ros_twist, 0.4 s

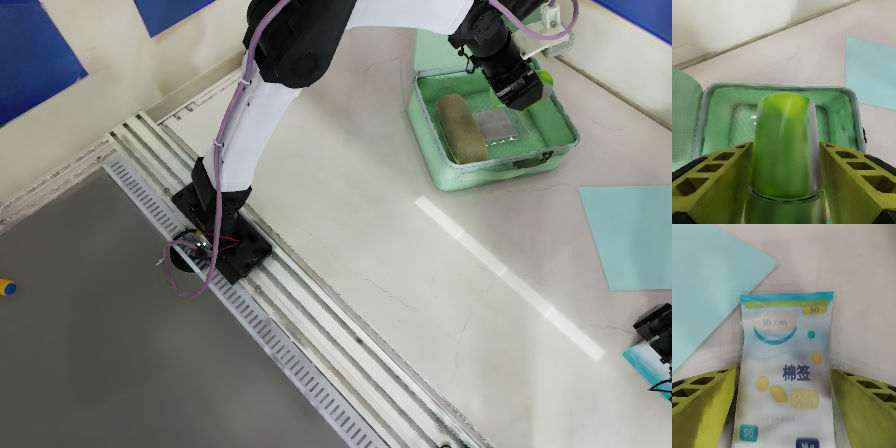R 387 -358 13, 66 -9 -74, -14 -99 0, 85. L 516 96 124, 51 -39 -76, -52 -85 9, 55. Camera -89 -55 692, 31 30 -90, 71 -70 1

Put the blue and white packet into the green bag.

right_twist: {linear: {x: 0.000, y: 0.000, z: 0.000}, angular: {x: 0.00, y: 0.00, z: 0.00}}
right_gripper: {position: 0.081}
left_twist: {linear: {x: -0.002, y: 0.000, z: 0.001}, angular: {x: 0.00, y: 0.01, z: 0.00}}
left_gripper: {position: 0.051}
